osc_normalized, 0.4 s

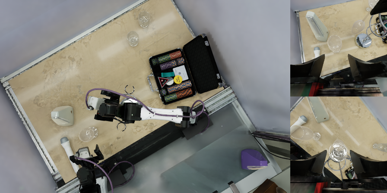R 299 62 269, 52 44 -74, 70 -71 8, 87. L 160 259 225, 83 -24 -51, -27 -96 0, 87. Camera 174 -78 1572, 5 -4 -100, -52 -86 1

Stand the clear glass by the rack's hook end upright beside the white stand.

[-0.010, 0.006, -0.001, 0.003, -0.002, 0.003, -0.35, 0.003, 0.001, 0.003, 0.000, -0.004, 0.001, -1.00]
